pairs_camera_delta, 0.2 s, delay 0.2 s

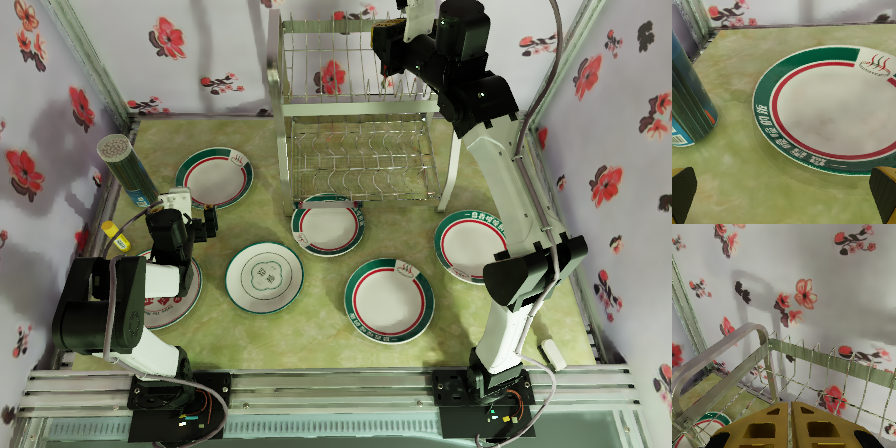R 72 -324 740, -58 -62 53, 82 -45 36, 0. L -350 -32 1027, -18 -58 79, 98 -8 17, 93. Camera 951, 1 -51 -86

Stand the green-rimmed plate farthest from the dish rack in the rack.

R: position x=-2 y=+51 z=+11 rotation rx=-3.7 ry=+12.4 rz=-0.5 grip=+30 | L: position x=+0 y=+0 z=+0
